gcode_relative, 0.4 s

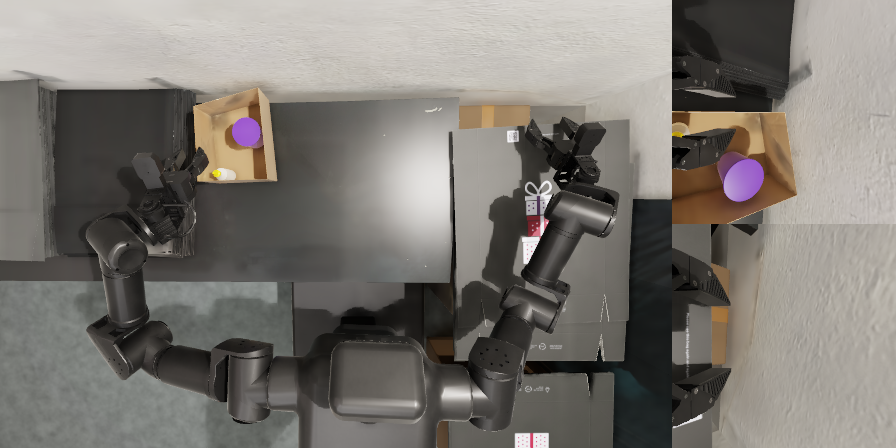R 584 -523 63, 71 4 -70, 6 -100 0, 81. L 483 450 190, 61 6 -79, 9 -100 -1, 42. Camera 374 39 1149, -8 3 -100, 0 -100 -3

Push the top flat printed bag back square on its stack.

T1 G91 G1 X2.1 Y-1.6 Z-1.4 A-0.4 B0.4 C-0.7 S80.0
T2 G91 G1 X-0.2 Y-0.1 Z-0.4 A0.0 B0.0 C0.0 S40.2
